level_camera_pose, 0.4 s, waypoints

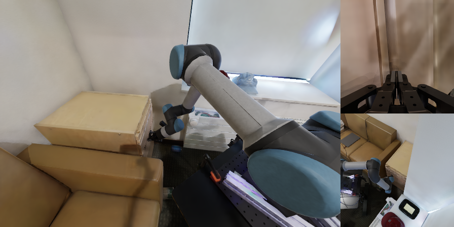R -117 724 558, -71 70 12, 69 72 -10, 1. Camera 500, 3 64 77, 100 -5 0
R471681389429570512569572490001

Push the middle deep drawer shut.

R470682389429570511569571490000
